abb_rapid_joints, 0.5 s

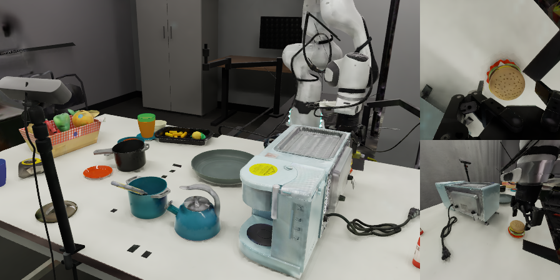R joints 10 6 18 -149 -7 154 -6, 381 210 64, -1 0 -100, -64 77 1, 88. Camera 1616 296 555, -84 -41 -36, -44 90 0
MoveAbsJ [9.5,6.2,18.1,-148.8,-6.5,154.3,-5.8], vmax, fine, tool0;
g_MoveTo 87.6;

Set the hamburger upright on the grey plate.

MoveAbsJ [10.8,11.9,15.8,-147.8,-12.7,159.7,-0.2], vmax, fine, tool0;
